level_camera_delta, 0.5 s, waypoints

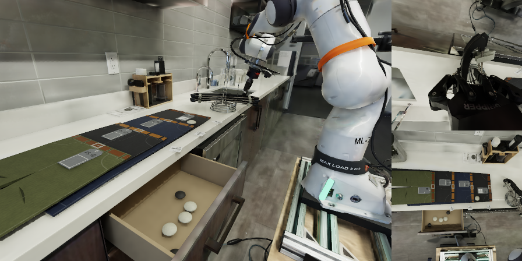R 314 226 1189, -25 97 8, -37 -2 -93, 46. Camera 523, 1 37 93, 100 -3 0

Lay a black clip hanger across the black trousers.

R501504503502502499457
